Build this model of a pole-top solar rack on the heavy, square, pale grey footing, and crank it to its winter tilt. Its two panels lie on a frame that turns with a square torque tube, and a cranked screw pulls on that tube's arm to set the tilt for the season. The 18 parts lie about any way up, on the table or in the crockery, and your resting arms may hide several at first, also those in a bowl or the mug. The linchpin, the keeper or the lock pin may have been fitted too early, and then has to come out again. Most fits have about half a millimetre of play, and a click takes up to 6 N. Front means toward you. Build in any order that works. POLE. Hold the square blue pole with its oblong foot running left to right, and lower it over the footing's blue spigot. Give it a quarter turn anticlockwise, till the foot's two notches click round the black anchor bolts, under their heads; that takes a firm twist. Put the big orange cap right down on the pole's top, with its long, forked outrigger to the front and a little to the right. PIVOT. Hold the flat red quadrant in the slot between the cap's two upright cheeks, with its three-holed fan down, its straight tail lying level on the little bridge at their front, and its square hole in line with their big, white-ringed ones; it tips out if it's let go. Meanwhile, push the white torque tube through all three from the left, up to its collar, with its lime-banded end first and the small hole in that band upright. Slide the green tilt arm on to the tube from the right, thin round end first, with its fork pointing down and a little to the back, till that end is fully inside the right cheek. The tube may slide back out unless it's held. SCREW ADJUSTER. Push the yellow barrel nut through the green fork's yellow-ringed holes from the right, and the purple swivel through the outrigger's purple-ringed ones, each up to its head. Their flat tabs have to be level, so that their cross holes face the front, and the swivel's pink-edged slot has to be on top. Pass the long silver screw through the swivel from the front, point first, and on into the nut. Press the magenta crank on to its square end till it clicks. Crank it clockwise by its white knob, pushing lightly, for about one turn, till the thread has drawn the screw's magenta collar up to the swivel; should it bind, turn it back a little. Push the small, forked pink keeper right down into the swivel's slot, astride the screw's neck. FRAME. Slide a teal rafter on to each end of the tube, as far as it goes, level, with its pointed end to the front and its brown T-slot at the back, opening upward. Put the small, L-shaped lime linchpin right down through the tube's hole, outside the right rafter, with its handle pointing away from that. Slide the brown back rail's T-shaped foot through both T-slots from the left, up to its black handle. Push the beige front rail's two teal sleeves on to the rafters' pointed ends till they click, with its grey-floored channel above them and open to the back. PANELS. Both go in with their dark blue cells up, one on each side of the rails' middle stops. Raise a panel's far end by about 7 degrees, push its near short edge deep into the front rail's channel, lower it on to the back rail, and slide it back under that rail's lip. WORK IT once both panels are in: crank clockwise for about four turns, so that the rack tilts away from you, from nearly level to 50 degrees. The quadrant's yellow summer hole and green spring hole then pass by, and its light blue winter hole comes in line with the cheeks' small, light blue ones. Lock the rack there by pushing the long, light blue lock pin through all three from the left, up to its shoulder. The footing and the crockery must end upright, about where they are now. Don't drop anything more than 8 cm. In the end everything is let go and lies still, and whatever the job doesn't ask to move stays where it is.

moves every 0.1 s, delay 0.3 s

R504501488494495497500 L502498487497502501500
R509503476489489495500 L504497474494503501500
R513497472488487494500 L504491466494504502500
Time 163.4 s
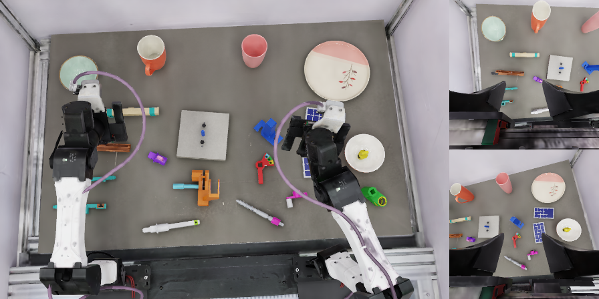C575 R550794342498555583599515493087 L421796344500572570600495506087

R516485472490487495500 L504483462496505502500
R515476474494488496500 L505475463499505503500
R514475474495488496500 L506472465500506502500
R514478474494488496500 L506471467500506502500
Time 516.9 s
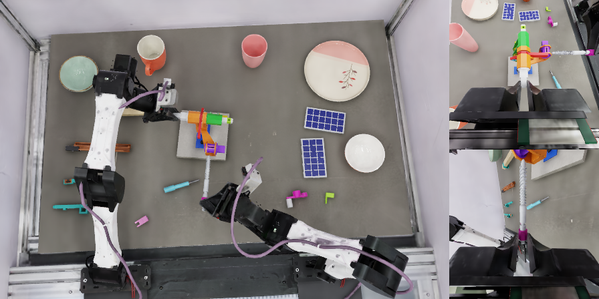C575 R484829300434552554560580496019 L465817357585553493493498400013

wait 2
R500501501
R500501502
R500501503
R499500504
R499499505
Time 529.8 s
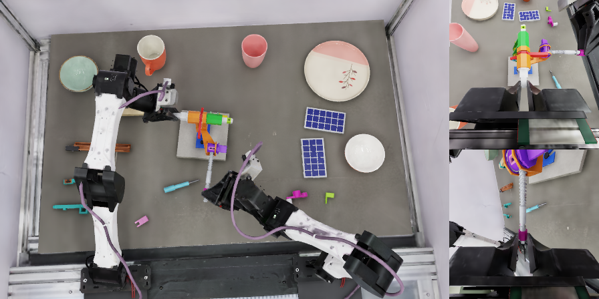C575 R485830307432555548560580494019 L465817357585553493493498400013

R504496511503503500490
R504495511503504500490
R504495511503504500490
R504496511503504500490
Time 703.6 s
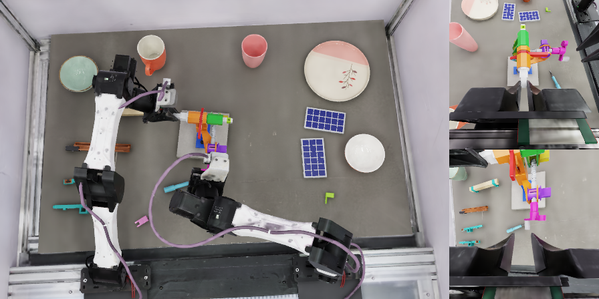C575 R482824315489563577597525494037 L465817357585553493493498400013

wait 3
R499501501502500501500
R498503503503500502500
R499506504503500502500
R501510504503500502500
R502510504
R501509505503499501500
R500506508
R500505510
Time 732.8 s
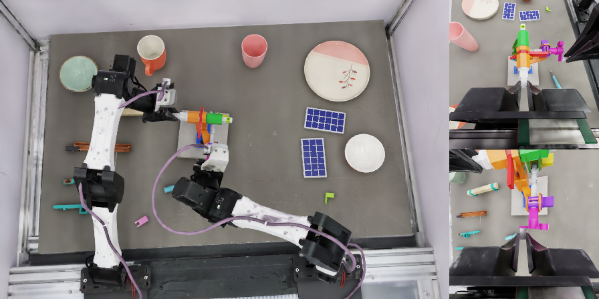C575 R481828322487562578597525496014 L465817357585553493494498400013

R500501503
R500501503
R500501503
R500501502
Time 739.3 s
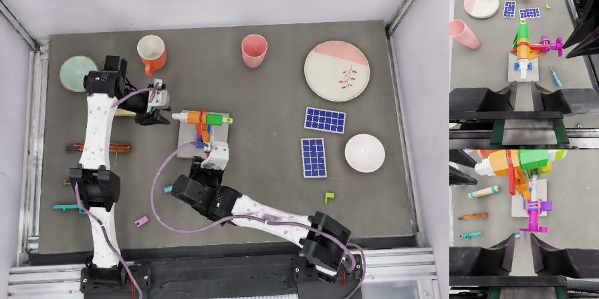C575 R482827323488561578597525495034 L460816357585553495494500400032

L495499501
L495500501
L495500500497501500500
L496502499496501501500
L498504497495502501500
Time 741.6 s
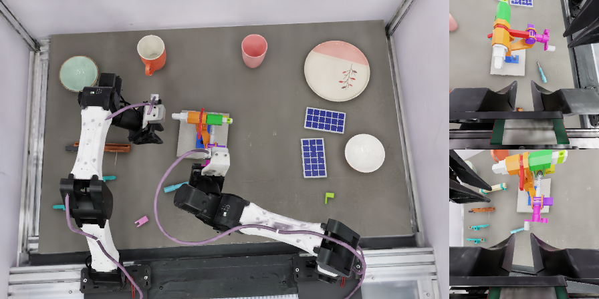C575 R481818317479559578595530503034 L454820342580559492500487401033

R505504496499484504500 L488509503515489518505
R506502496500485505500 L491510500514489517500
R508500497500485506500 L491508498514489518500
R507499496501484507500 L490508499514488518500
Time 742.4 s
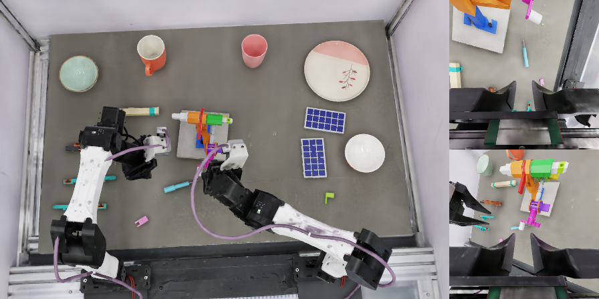C575 R489817319458557571589539522034 L446827319557582496521480404037

R506501494501484506500 L492509504514488516500
R505500494501483507500 L492511504514486518500
R505502494501485506500 L494511508514489514500
R507503494501485506500 L495511507515488515500
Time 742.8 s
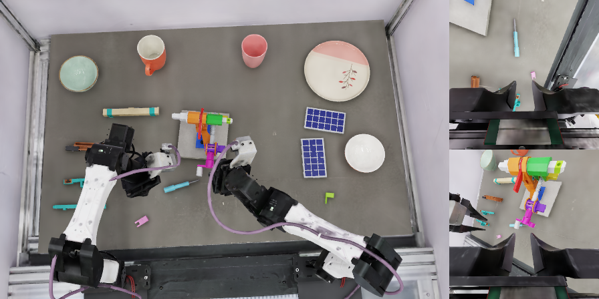C575 R492818319450556566586543529034 L444829308542591495531481407037

R505502493502483507500 L494512506515486516500
R508504494502482508500 L494516498513485519500
R510504495502482509500 L497517497513484520500
R508502494503481509500 L501519501515485517500
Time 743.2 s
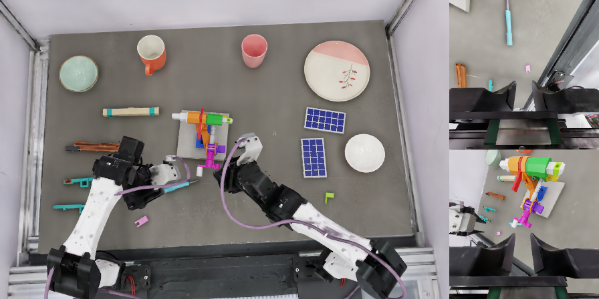C575 R495819320442554561581546536034 L441832299526596494540483410037

R505500492504480510500 L505523503516486515500
R507502494505481509500 L512530514517491508500
R508504495506484508500 L518532527518494501500
R507504495506486507500 L522532537519497495500
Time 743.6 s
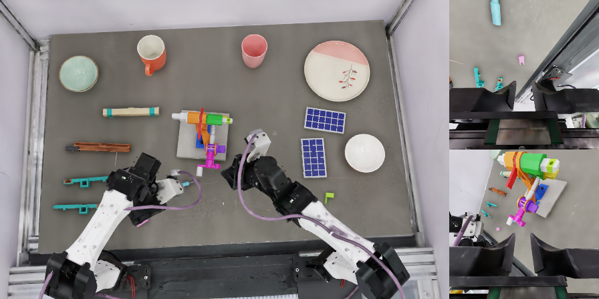C575 R500822322433551554574551544034 L439837288502600491551491414037

R505506494504489506500 L521528537518498494500
R504506494503492504500 L518524534517499494500
R504508494502494503500 L515519530516499494500
R503510493501495502500 L514517528515499495500
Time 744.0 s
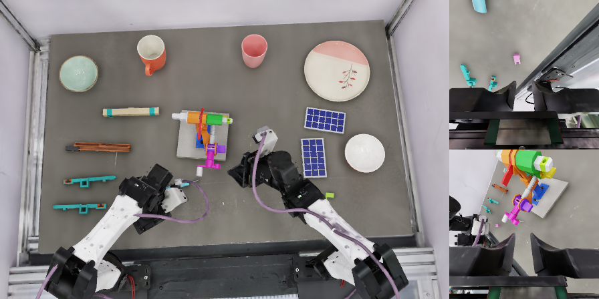C575 R504825324427547549568553550034 L439844286496600491553495415037

R504511493501496502500 L514516528514499495500
R504511494500496501500 L514516527514500495500
R504511494500496501500 L514516527514500495500
R504511495500496501500 L513516526514500495500
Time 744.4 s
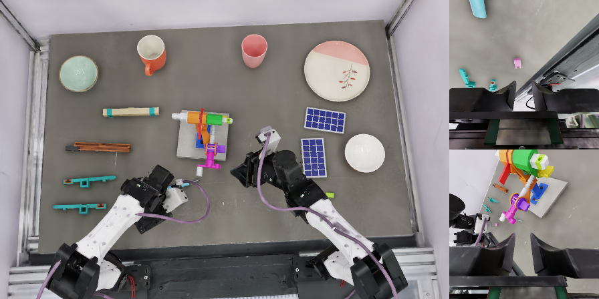C575 R506827324426547549568554550034 L439846286496600491553495415037

R503511493500496501500 L514515527514500495500
R501510493500496501500 L514514528514500495500
R500507492500495501500 L515513528515500494500
R499505493501495501500 L515512529515500494500
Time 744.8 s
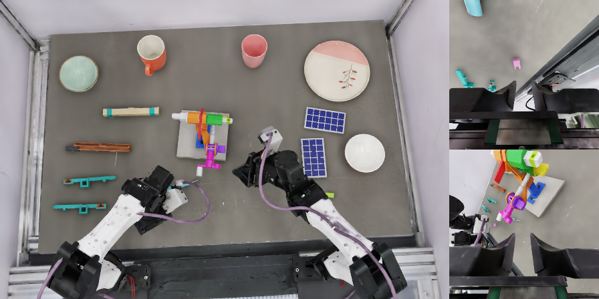C575 R507828325427547550568554549034 L439847285495599490553494415037

R499504493501495501500 L515512529515500494500
R499504493501495502500 L515511529515500494500
R499504493500496501500 L515510528515500494500
R500502495500497501500 L515508528514499494500
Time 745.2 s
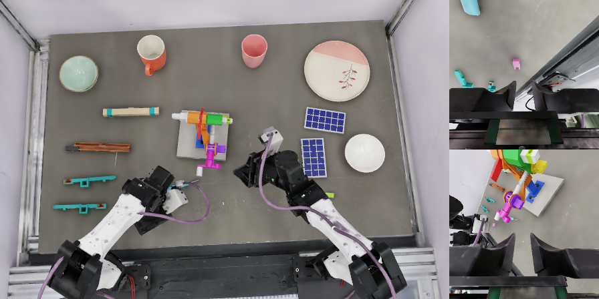C575 R507829325427548550569554549034 L439848285494599489553494415037

R499499498 L515505527513499494500
R499498499 L514503524512499494500
L512502520509499495500
L510502516507500495500
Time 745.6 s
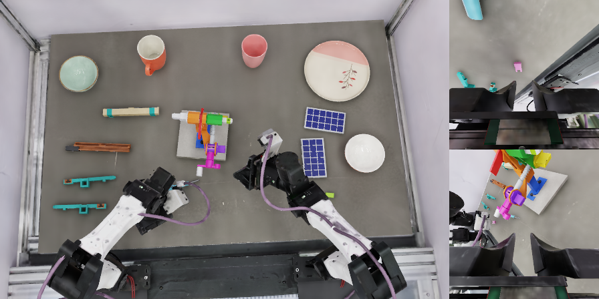C575 R507831323425547547566554551034 L439850286494600494553498415037

L508501512505500496500
L505500508504500497500
L503500504
hold
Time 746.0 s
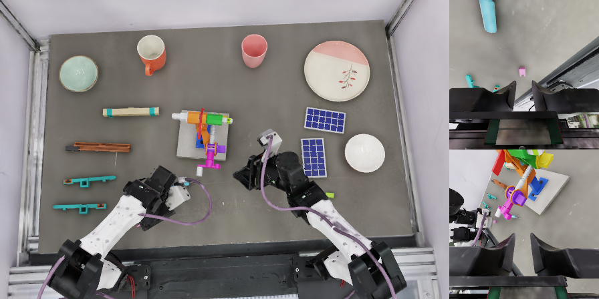C575 R507831323425547546566555552034 L441851290497600500553502415037

hold
hold
L499499498
L499499498
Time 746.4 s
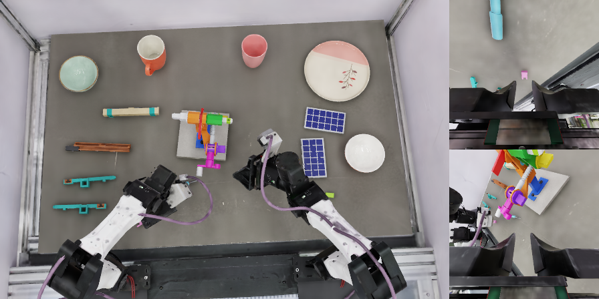C575 R507831323425547546566555552034 L442851292499600503553503415037

hold
hold
L500500498
L500500498
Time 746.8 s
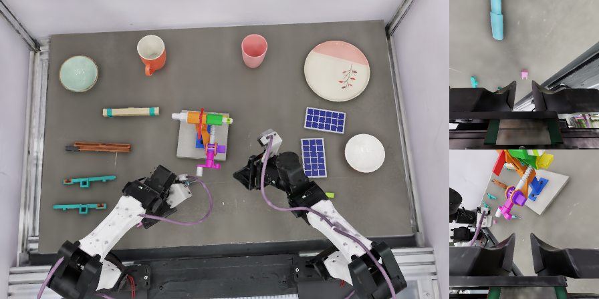C575 R507830323425546547566555552034 L442850292499600503553503415037

hold
L501503500500500498500
L502505503502500495500
L502508503503500494500
L504508505504500493500
L504509507505500493500
L504510508505500493500
L505512508505501495500
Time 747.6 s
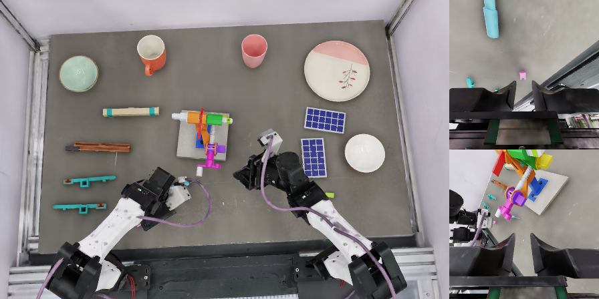C575 R507830323425546547566554552034 L442852290501600503553502415037

L506511509504501496500
L506510510504501497500
L505510508502501497500
L504511505
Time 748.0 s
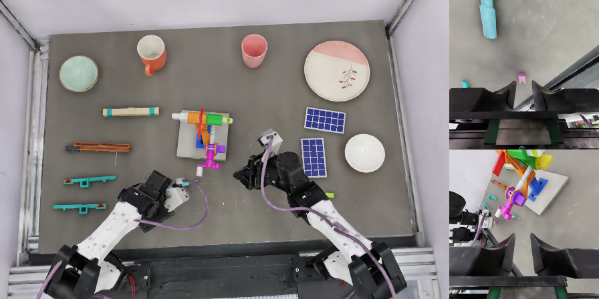C575 R507830323425546547566554552034 L442856290505600505554502416037

L502512503500501499500
L502511502499501500500
L502509503
L502506504
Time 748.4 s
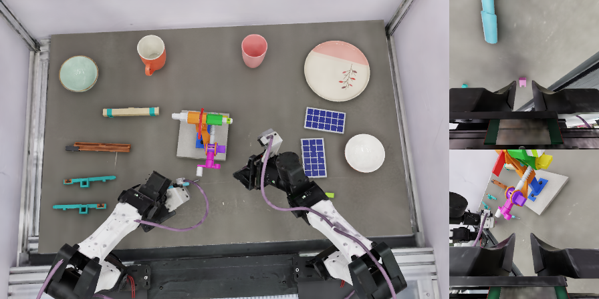C575 R507830323425546547566554552034 L442858291506600507554502416037

L502504504
L502504504
L502504504
L502504503
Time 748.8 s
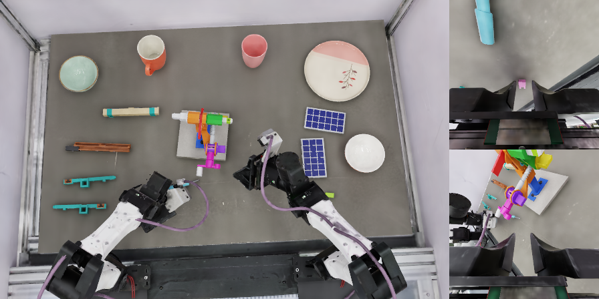C575 R507830323425547547566554552034 L442859290506600506554502416037

L501503503
L501502502
hold
hold
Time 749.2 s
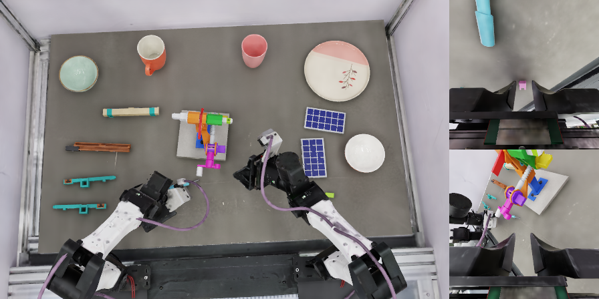C575 R507830323425547547566554552034 L442860291506600506554502416037

hold
hold
L499500500500500500463
L499500500500500500463
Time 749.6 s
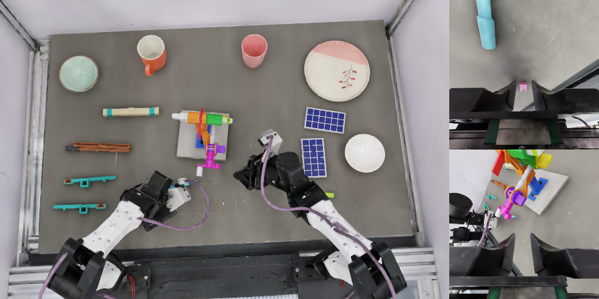C575 R507830323425547547566554552034 L443860292506600506553502415037

L500500500500500500476
L500500500500500500484
L500500500500500500484
L500500500500500500484
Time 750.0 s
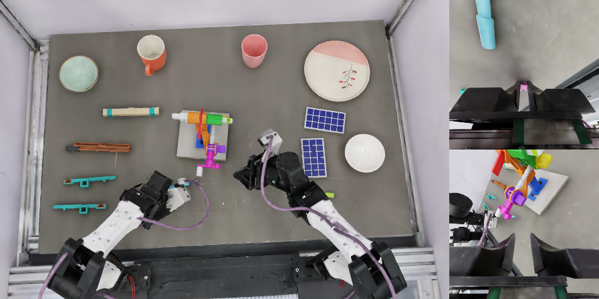C575 R507830323425547547566554552034 L443860291506600506553502415016

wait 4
L496482493498498502490
L493465487496497504490
L502452498504494500490
L513443513512491494490
L520449523519489491490
L521457526520488490490
L521465524520488490490
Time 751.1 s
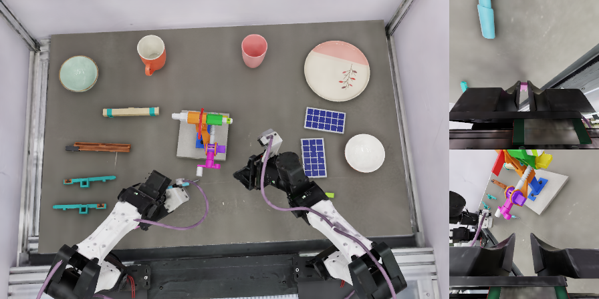C575 R507830323425547547566554552034 L442853290506600506555501417016

L522466527521487489490
L524464530523487488490
L525463532524487487490
L525461533524486486490
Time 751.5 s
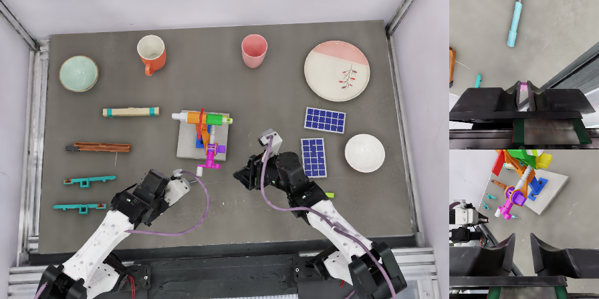C575 R507830323425547547566554552034 L447843296514596524564510424016

L526460534525486486490
L525460533525486485490
L525459533526486485490
L524459532526486485490
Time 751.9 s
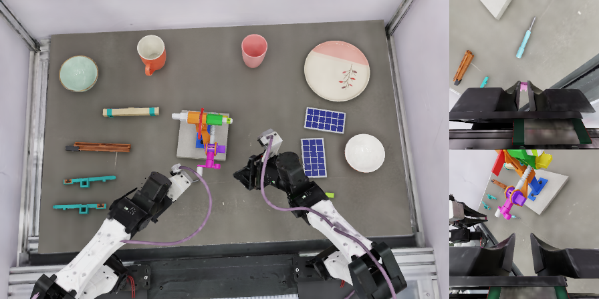C575 R507830323425547547566554552034 L453837301519589541572516432016

L524460531525486485490
L523461530524486484490
L521462528524485484490
L520462527524485484490
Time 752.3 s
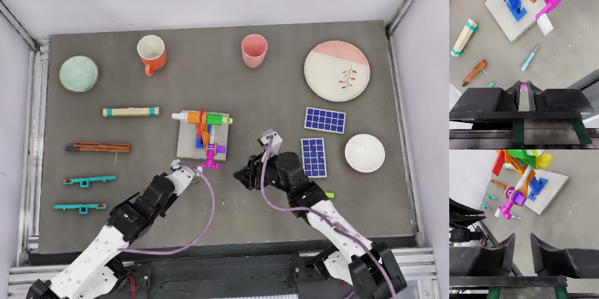C575 R507830323425547547566554552034 L458831307523579557578520441016

L520460526525485483490
L520459527525485482490
L519458526525485482490
L519457526525485481490
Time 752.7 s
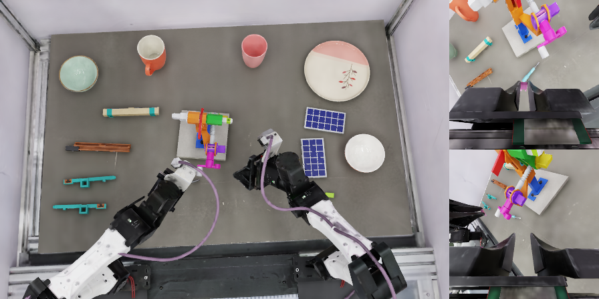C575 R507830323425547547566554552034 L464824314524564573585522453017

L519457525525485481490
L519459524524485481490
L519459523524485481490
L518458521524486480490
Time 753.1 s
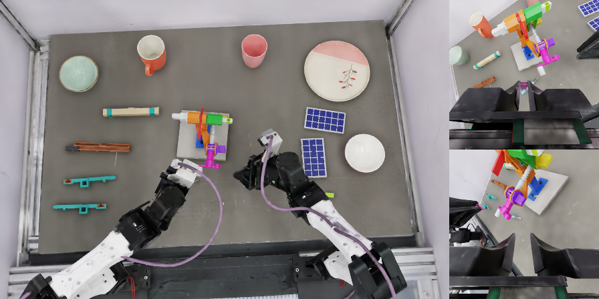C575 R507830323425547547566554552034 L469818319523548585591521464017

L517458520523486480490
L515459518522487480490
L514460516522487481490
L513463514521488483490
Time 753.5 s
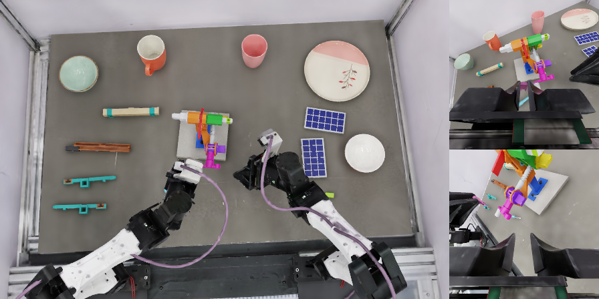C575 R507830323425547547566554552034 L475812325518528594596516477017

L512465512519489484490
L517466514517490485490
L521466517516492486490
L524475519512494488490
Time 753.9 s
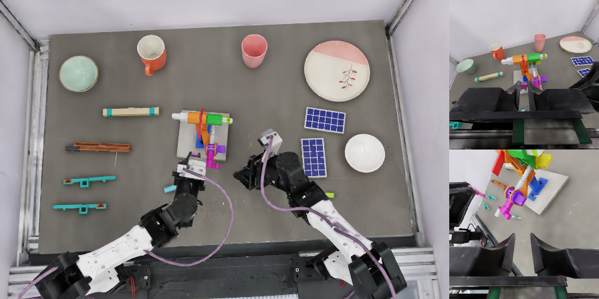C575 R507830323425547547566554552034 L479808329513513598598511486017

L524476518510496488490
L520478515508497488490
L513477511507498489490
L509482506506498491490
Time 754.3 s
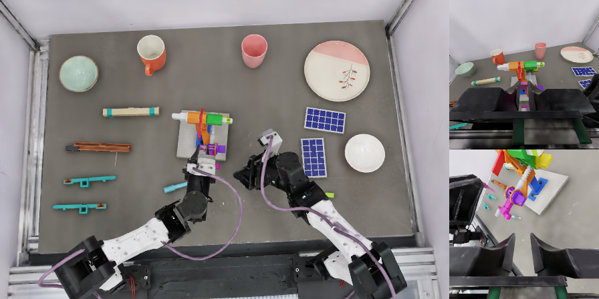C575 R507830323425547547566554552034 L486809336507504600599509492017

L506484503505498492490
L504487502504498493490
L503490502503498494490
L503491501503498495490
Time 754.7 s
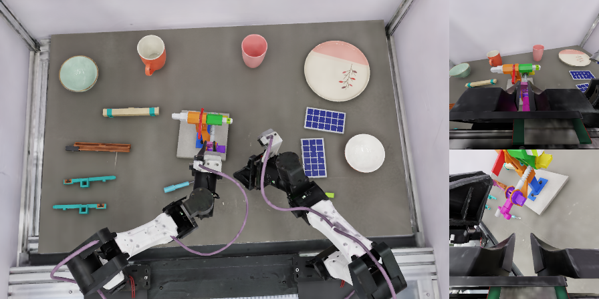C575 R507830323425547547566554552034 L489810338508502600600506492017

L502493501503498495490
L501495501503498496490
L501495500502498496490
L500494500502498496490
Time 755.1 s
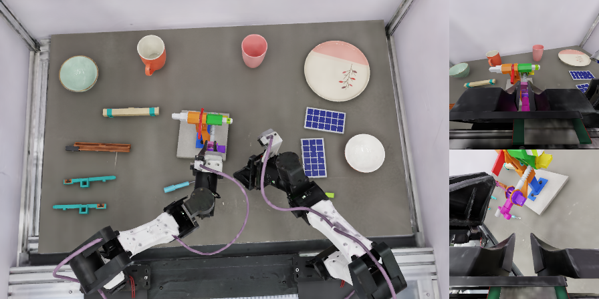C575 R507830323425547547566554552034 L489811338508502600599507492017

L499493500502498496490
L499492500502498496490
L499492499502498496490
L499492499502498496490
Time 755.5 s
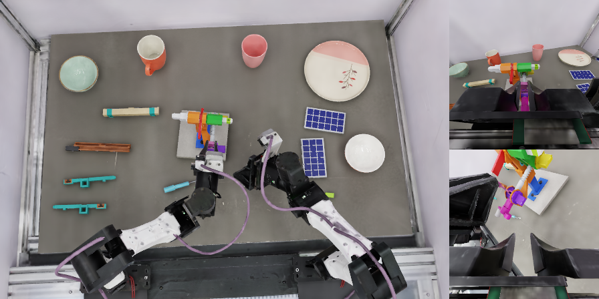C575 R507830323425547547566554552034 L489812338508502600599507492017

L499492500502498496490
L500493500502498496490
L500493499502498496490
L501495499502499497490
L501496500
L501498500
hold
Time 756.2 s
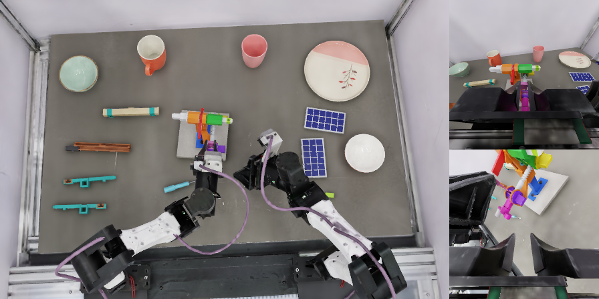C575 R507830323425547547566554552034 L489810338506500600600505494017

hold
hold
hold
hold
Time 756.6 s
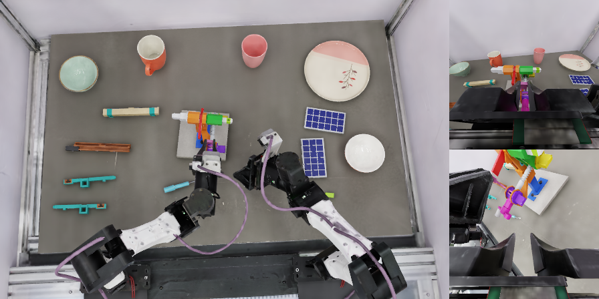C575 R507830323425547547566554552034 L488810338504499600600503496016

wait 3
L502501499500501498490
L504502497500502496490
L504502497500502495490
L504503496500502494490
L504507496500502496490
L504510496499502497490
L503511496
L502507497
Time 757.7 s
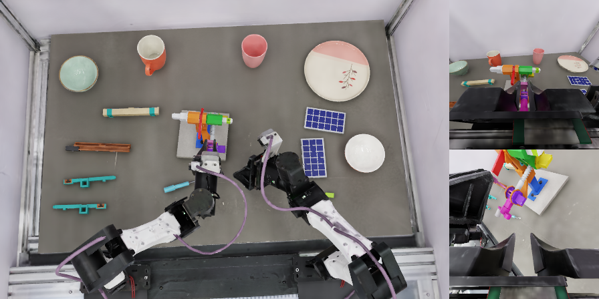C575 R507830323425547547566554552034 L489810338505499600600499495016

L502504497
L502502497
L502502497
L502502497
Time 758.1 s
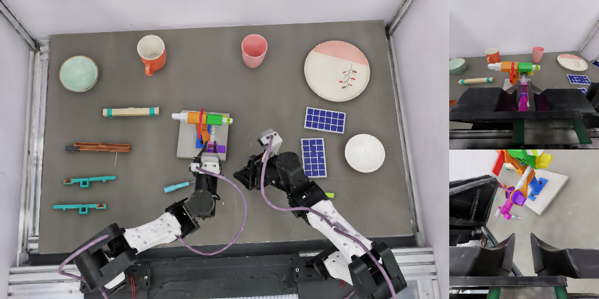C575 R507830323425547547566554552034 L489812338505499600600499495016

L502502497
L502502498
L501501499
hold
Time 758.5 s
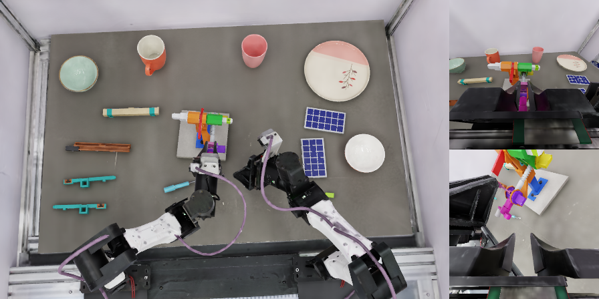C575 R507830323425547547566554552034 L489812338505499600600498495016

hold
hold
hold
hold
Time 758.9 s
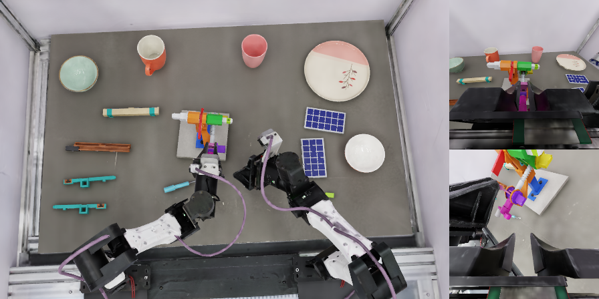C575 R507830323425547547566554552034 L489813337506499600600498494016

hold
L499500502
L498500504
L497500504
L498501504
L499502503
L499503503
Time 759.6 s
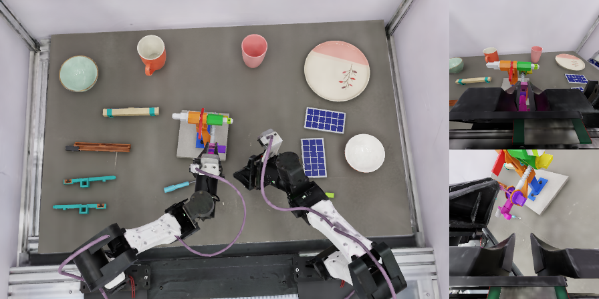C575 R507830323425547547566554552034 L490813337507499600600497493016

L499504503
L499505503
L499506503
L499507503
L499509503
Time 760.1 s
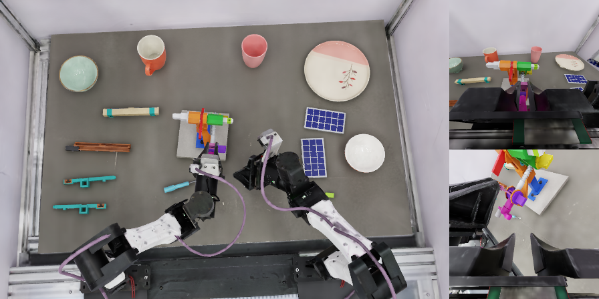C575 R507830323425547547566554552034 L490813337507499600600497493016

L499510503
L499510502
L499509502
L499506502
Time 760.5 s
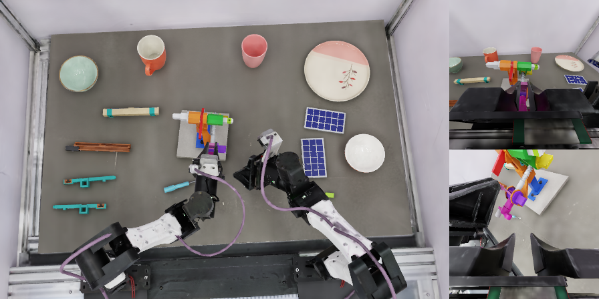C575 R507830323425547547566554552034 L489813337507498600600496493016

L499504502
L499504502
L499504502
L499504502
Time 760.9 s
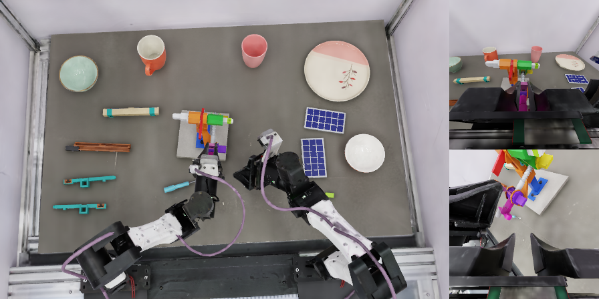C575 R507830323425547547566554552034 L489814338507499600600496493016

L500504502
L500503501
hold
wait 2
L499501500
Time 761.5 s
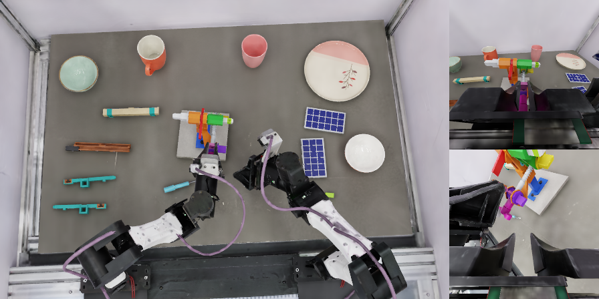C575 R507830323425547547566554552034 L489815338507499600600497493016

L500503500500499500490
L500505500
L500507501
L499506500
L499504500
L499503500502499498490
L499505500
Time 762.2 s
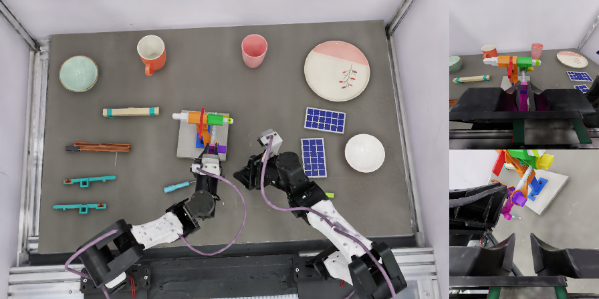C575 R507830323425547547566554552034 L490818338507501600600499493016

L499506500
L499505500
L499506500
L500506500
